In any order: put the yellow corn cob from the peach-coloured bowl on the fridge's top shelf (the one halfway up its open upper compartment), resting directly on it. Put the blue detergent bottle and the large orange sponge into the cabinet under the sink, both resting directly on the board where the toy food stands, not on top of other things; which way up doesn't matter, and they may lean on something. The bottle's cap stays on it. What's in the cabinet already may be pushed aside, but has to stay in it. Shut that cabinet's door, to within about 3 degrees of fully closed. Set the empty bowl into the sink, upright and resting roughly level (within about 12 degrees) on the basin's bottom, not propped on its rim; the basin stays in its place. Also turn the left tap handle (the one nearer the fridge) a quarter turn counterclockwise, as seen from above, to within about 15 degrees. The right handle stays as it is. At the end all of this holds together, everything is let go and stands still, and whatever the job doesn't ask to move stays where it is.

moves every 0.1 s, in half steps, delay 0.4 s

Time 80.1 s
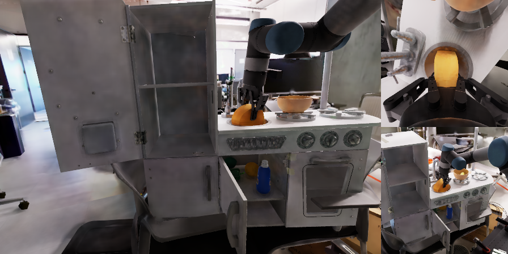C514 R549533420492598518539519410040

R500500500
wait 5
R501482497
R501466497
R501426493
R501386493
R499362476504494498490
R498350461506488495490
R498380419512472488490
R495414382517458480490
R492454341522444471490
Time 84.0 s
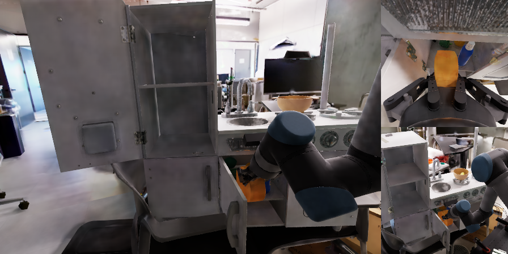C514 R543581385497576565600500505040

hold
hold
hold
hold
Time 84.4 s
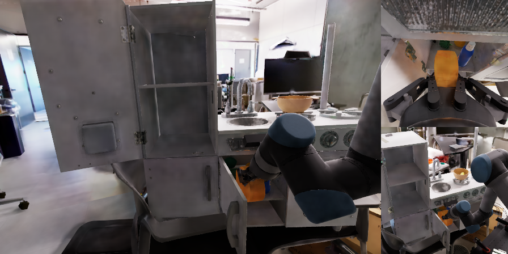C514 R543581386496576565600500505040

R498502514506500499490
R495506529513500500490
R492512564528500502490
R488516593541498502490
R485520614550498502490
R483522627557498503490
R486526616550498502490
R489528599544498503490
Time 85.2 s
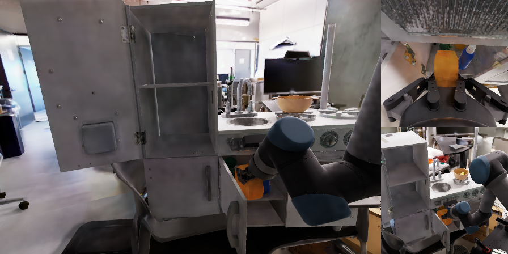C514 R542582390496572569600500505040

R494532572532498502490
R495536549521500501490
R499528530512500501490
R499520516
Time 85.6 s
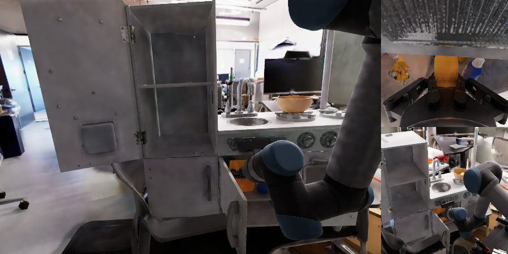C514 R540584404494555583600500507040

R499512507503500501522
R501506502502500499522
R500504500500500500522
R500502500500500500522
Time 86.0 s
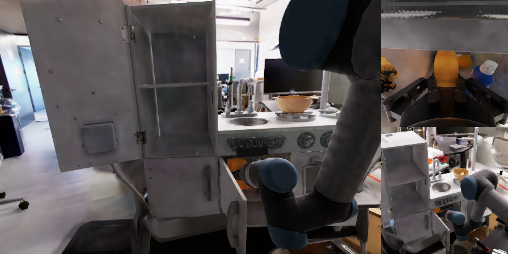C514 R539588412494546588600500507040

R500502500500500500519
hold
hold
hold
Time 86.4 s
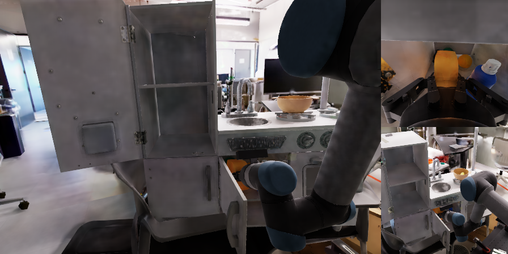C514 R539589412494545589600500507051

hold
R503494487496500500500
R504490476490500498500
R507480443477502498500
R511468414465502497500
R513452386454506498460
R512438367445508498460
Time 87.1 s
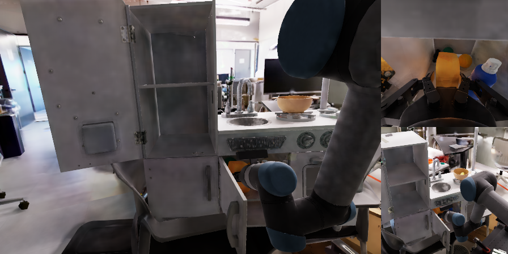C514 R540589412494546589600500507062

R509410357444514499460
R508386353445520501490
R506364354447528502460
R502348356450532503465
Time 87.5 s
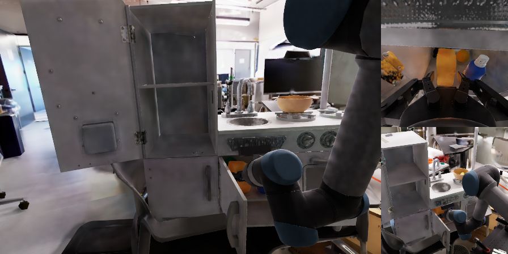C514 R541586403495557582600500506062

R483352363454540503478
R464360368459544503478
R420390383469554504488
R382418398478560504500
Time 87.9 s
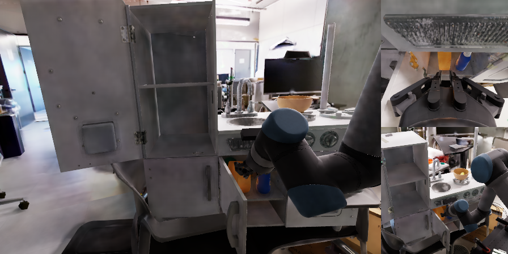C514 R542574387501574567600501498022

R354444412486566503500
R335464423490568503500
R348498437494560501499
R365528449496552502499
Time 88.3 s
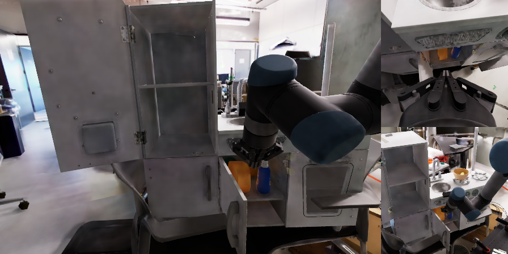C514 R538558372510585552598500480001

R404566463498536501499
R437594476500524500499
R463592485500512500499
R482580491500506500499
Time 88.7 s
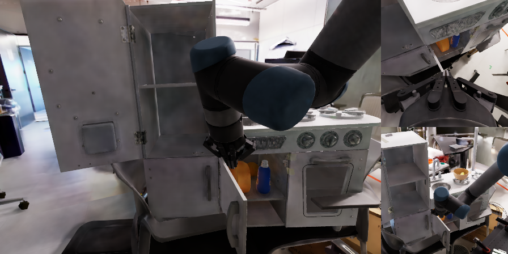C514 R520554363522588542589500454001

R491556496
R496534497
R496518497
R497508499
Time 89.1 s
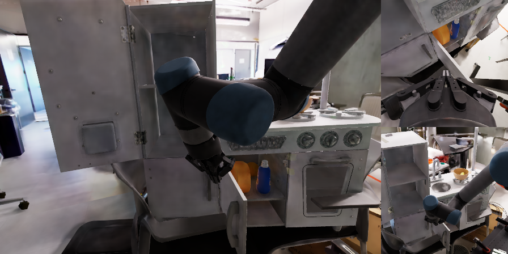C514 R511563359526588539583500444001

R497502499
hold
hold
hold
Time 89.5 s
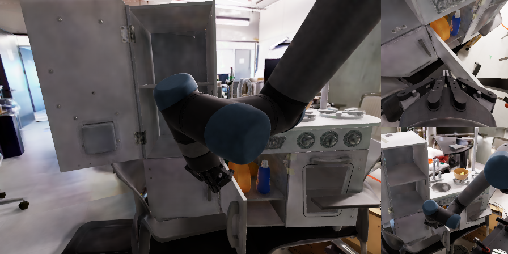C514 R510569359527588539582500443001

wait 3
R516500501
R532500502502498499499
R572500506504492496499
R607498509506486495499
R636496522512478492499
R655494533514472493499
